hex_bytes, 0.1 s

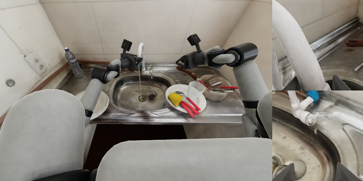R 237 296 505, -46 53 71, 84 0 55, 37. L 15 294 538, 75 10 65, 66 -1 -75, 27. Base. Camera 523, 0 72 70, 100 1 0

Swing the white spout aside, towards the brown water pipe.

8008008008008008009297F97A87D47EE8087FDC40800800800
